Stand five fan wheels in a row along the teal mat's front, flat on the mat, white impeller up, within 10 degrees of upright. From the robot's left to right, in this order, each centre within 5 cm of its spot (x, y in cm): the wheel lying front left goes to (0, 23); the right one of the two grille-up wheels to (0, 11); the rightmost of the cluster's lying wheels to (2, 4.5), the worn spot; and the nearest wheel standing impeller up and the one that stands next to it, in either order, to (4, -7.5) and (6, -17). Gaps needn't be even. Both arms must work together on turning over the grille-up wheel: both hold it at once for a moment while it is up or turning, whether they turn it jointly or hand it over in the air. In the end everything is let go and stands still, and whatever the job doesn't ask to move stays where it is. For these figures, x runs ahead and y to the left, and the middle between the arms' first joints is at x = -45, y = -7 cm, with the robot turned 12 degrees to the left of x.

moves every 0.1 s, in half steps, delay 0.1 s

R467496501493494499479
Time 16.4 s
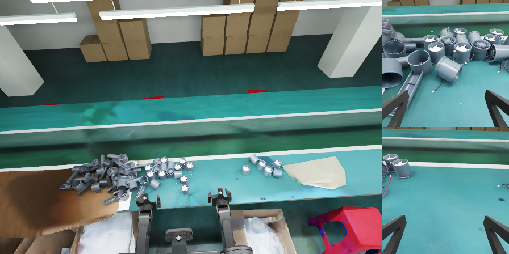C546 R534791385493534594600499508099e553792266 L424791380497534594600502502099e417792259

R435490504485486496479 L505500502
R390478509482478496488 L505500502
R369460517484474495500
R356464517483472497500
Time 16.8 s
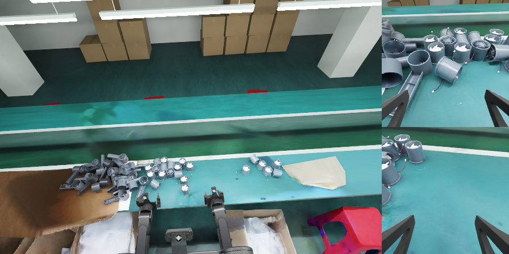C546 R520794384485550585598498519077e549792271 L424791380497534594600502502099e417792259

R359474513480474497500
R367490516479476497500
R375506518478476496500e463488586
R410518521484484495500e485486573
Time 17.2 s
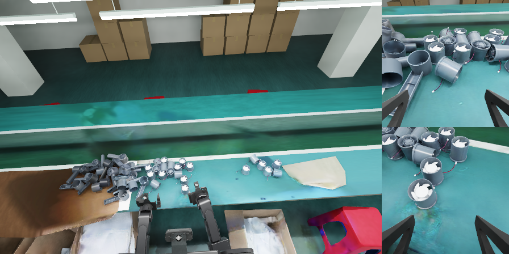C546 R494791385472564572593500536077e539792285 L424791380497534594600502502099e417792259

R437520523492488497500
R471516513495494498500
R488506508
R490492507
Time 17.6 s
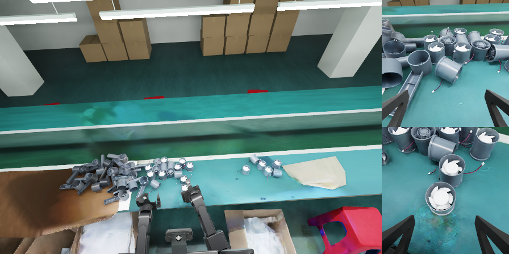C546 R485796387470569566591500542077e538791293 L424791380497534594600502502099e417792259

R493490508
R492490506
R493492504
R494496501
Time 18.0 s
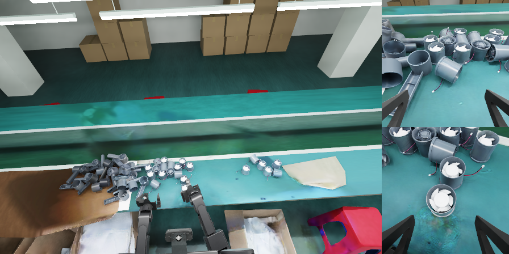C546 R484795388469569566591500542077e537791294 L424791380497534594600502502099e417792259

hold
hold
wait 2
R492512511
R485526519
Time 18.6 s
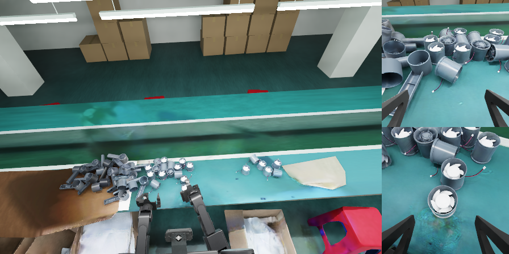C546 R484795389469568566590500543077e537790294 L424791380497534594600502502099e417792259

R482542527
R483550529e506490530
R488548529e513490534
R492544524
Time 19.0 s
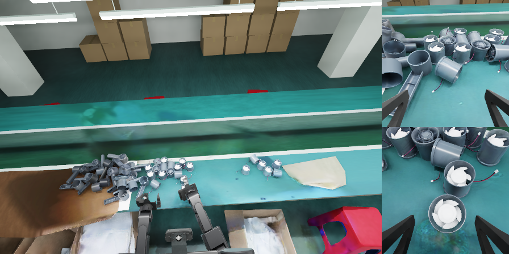C546 R478801394467568566590502543077e535789298 L424791380497534594600502502099e417792259

R510538520
R511534512
R510518506
R511508504e518496509
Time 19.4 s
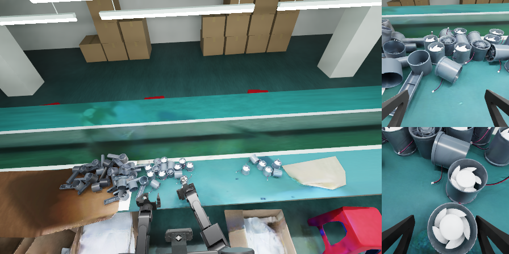C546 R476806397468568565590501543077e535788302 L424791380497534594600502502099e417792259

R510502502e518496509
R515504504
R517504503
R514504502
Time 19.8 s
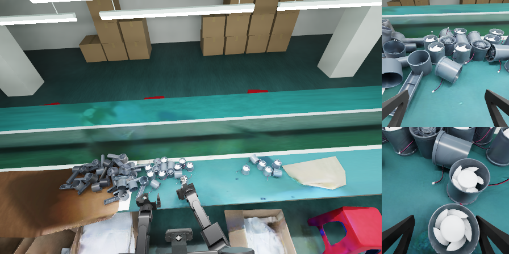C546 R476806397468568565590501543077e536788303 L424791380497534594600502502099e417792259

R513504503
R507502501
hold
hold
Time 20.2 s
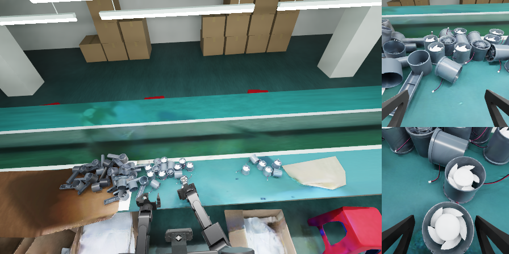C546 R477807397468569565590500543077e537788303 L424791380497534594600502502099e417792259

hold
R502500499500502500463 L502500504495508512479
R500500500500500500463 L505500506489516523479
R499500498500500500476 L507492514484524535490
R500500500500500500488 L508488521481528543500
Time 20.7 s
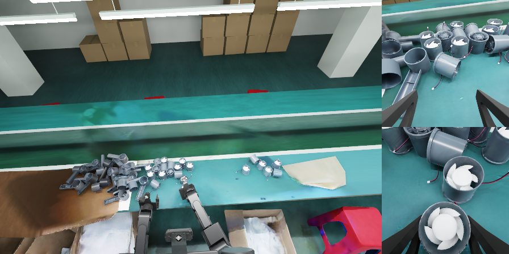C546 R478807397469569566591501542053e537788303 L425793380500541591599512495077e413791261

R499500498500500500488e516496510 L512484523482530545500
R500502500500500500488e517494512 L513488521482530545500
R511482499 L513490521482532545500
R523464497 L512492519481532543500
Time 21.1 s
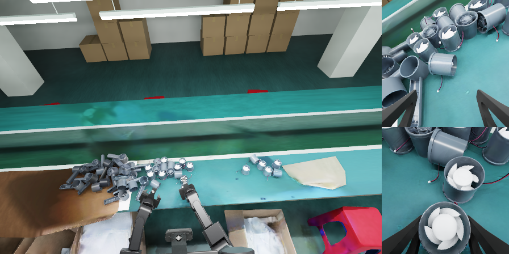C546 R478807397469569565590500543053e540787304 L427792383504555583588538470078e400786272

R555452497502504504490 L506494521480530544500
R581446497504506504490 L506502521478528545500
R611462493505506502490 L509504522480530544500
R622482485503506501490 L510504520478530545500
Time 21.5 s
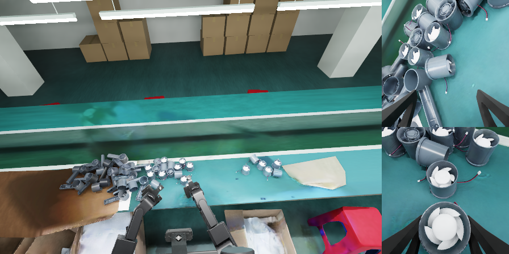C546 R488799397469569566591500542053e547787303 L430791386502568573563556446078e390779286

R630502479498508501490 L505506518478528545500
R627504481499508503490 L506504521480528544500
R616508482501508502490 L505508520477528543500
R610516483500506500490 L505510520475528544500
